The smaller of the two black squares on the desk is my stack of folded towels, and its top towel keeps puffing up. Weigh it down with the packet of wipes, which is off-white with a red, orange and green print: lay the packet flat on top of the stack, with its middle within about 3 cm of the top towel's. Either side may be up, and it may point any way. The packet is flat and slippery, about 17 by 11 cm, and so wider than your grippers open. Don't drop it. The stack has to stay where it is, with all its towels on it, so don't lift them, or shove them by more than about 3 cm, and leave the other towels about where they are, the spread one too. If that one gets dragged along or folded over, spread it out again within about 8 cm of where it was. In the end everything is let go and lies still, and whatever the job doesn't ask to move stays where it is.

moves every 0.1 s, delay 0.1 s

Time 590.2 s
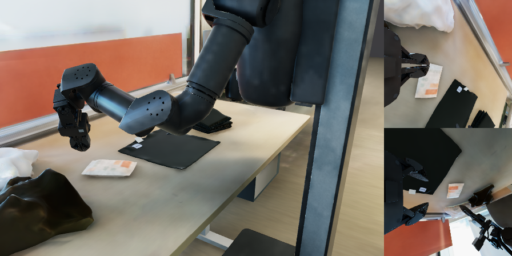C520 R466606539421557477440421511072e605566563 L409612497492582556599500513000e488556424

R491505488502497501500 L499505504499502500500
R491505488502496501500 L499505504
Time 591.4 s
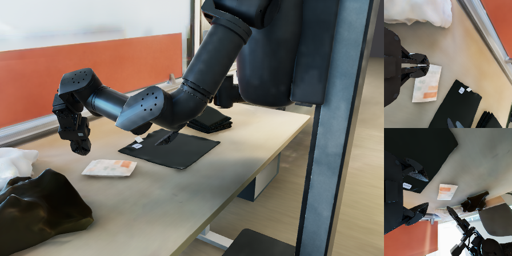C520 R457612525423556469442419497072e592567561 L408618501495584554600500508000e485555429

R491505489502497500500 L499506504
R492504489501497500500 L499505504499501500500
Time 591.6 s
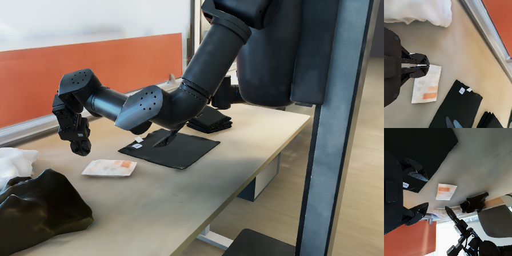C520 R455613523424557469442419495072e589567561 L408619502496585553600500508000e485555430

R493504491501497501500e489497506 L499504503
R494504493e490497507 L499503503499501500500
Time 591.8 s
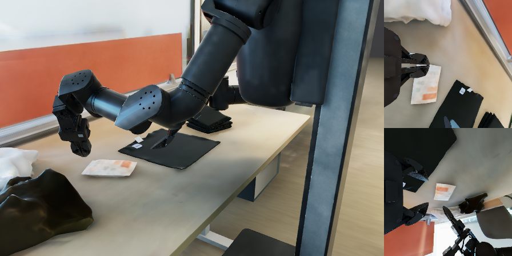C520 R453614521424556467442419493072e587567561 L408620503496585553600500507000e484555431

R495504494501498500500 L499504503
R495504493501498500500 L499503503
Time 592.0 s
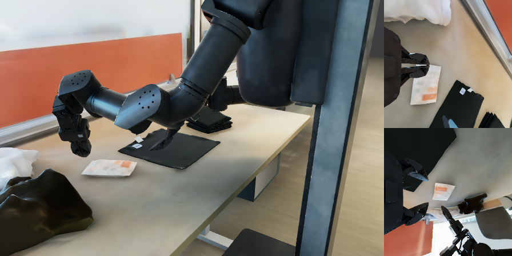C520 R452615520424556467443418492072e585567562 L407620503496585552600500506000e484555431

R494502493 L499503502499501500500
R495502494500498501500 L499503502
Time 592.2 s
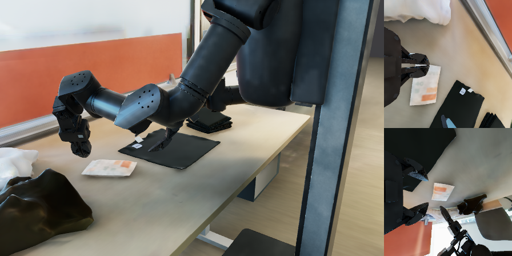C520 R451616519425557466443419491072e584566562 L407621504497585552600500506000e483555432

R496502495e492497506 L500502502
R496503496501499500500 L500502502
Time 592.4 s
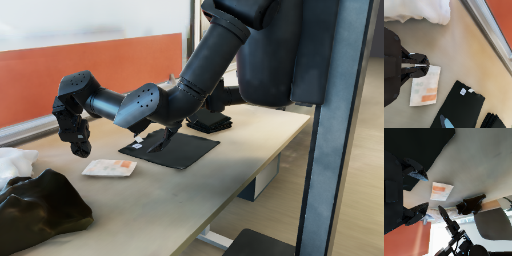C520 R450616517425556465443418491072e582566562 L407621504497586552600500505000e483554433

R497503496 L499502502
R497502497500499500500 L499502501
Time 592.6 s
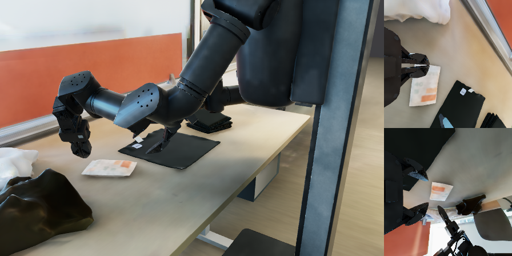C520 R450617516425556465443418490072e581566563 L407622504497586552600500505000e483554433

R497502497500499500500 L500502501499501500500
R497501496 L500502501
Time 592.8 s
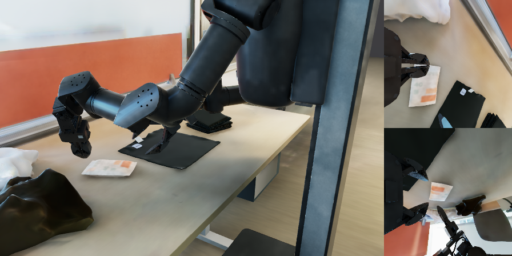C520 R449617516425556465443418489072e580566563 L407622504497586551600500505000e483554433

R497501495500498501500e494497506 L500502502
R497501496e493496507 L500502502
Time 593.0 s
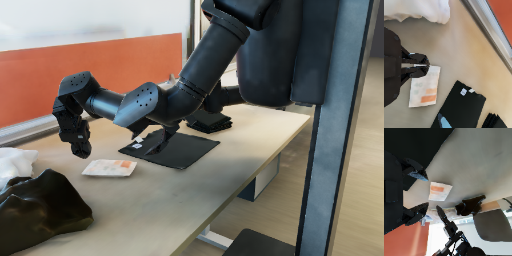C520 R449617515426556464444418489072e579565563 L407622505497586551600500505000e483554434

R497502499 L500502502
R498502497501499500500 L499502501
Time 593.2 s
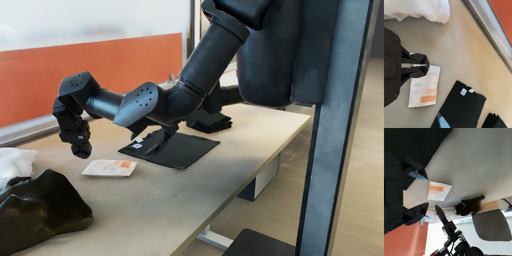C520 R448618514426556463444418488072e578565564 L407623505498586551600500505000e482554434

R497502497 L499502501
R497501497
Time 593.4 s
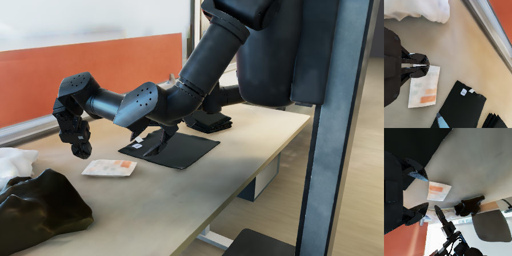C520 R448618514426556463444418488072e577565564 L407623505498586551600500505000e482554434

R497501496 L500501502500501500500
R498501498e495497505
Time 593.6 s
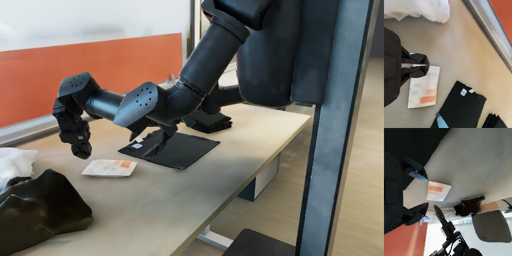C520 R447618513426556463444418487072e577565564 L407623505498586551600500504000e482554434

Re496497506
hold
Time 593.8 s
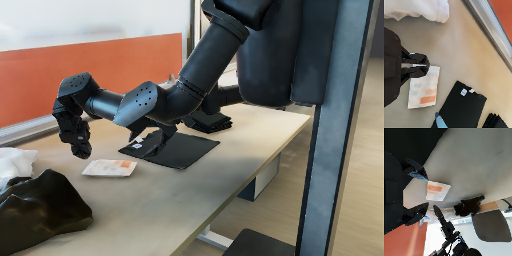C520 R447619513426556463444418488072e576564564 L407623506498586551600500504000e482554435

hold
hold
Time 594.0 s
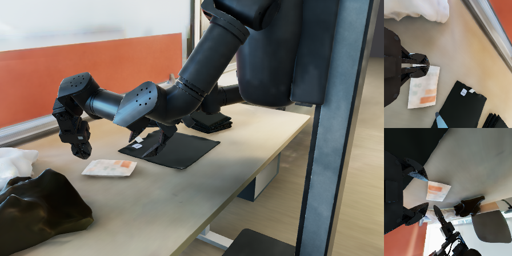C520 R447619513426556463444418487072e576564565 L407623506498586551600500504000e482554435

hold
R500500499500499500500 L502506499
R500501498 L505511499
R499503498 L507515498
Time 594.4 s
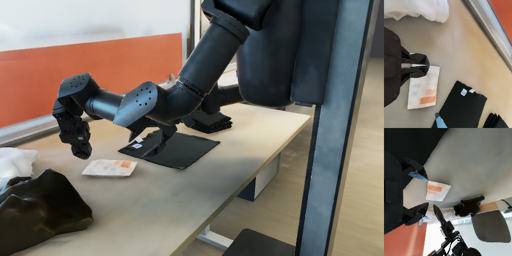C520 R447618513426556463444418487072e575564565 L407624506498586551600501504000e482554435

R499503497 L507514498
R499503495 L504513498
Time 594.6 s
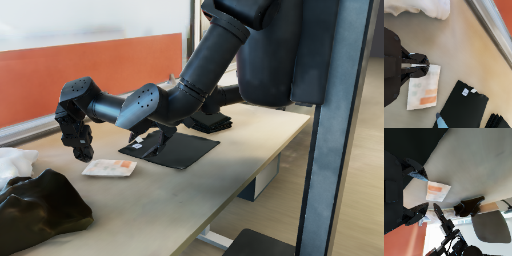C520 R446619512426556463444418487072e575564565 L408627506498586551600500503000e483555435

R498503494 L502512498
R498504494e494497503 L501512498
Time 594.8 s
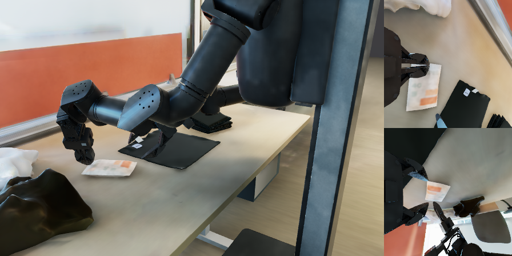C520 R446620511426556462444418487072e574564564 L409629506498586551600500503000e484555435

R498504495e494497504 L500512499
R499505495 L501513499
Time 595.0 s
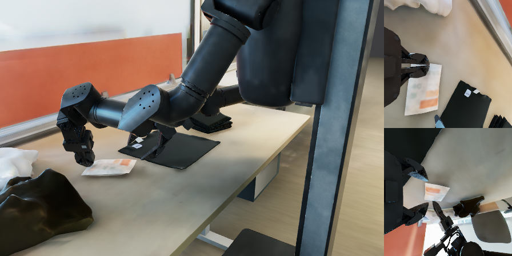C520 R446620510426556463444418487072e573564564 L409631506498586551600501503000e484556435

R499506495 L502514498
R495504494 L504511498
